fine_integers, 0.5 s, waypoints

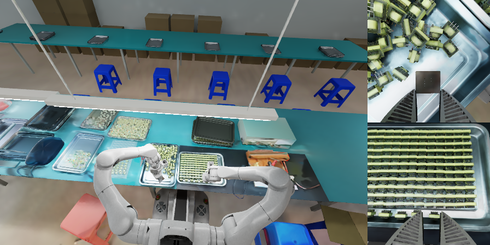R 420 -185 79, 30 1 -95, 1 -100 0, 31. L 408 197 15, -1 0 -100, -72 -69 1, 42. Camera -93 -12 1260, 68 3 -74, 7 -100 3
41972,-18514,7888,-31013,-182,-4805,3092,40831,19700,1466,28811,-12345,-113,4178

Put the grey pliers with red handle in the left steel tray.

42499,-14895,9504,-30903,-1399,-4679,3039,41159,19374,1745,28780,-12413,24,5679
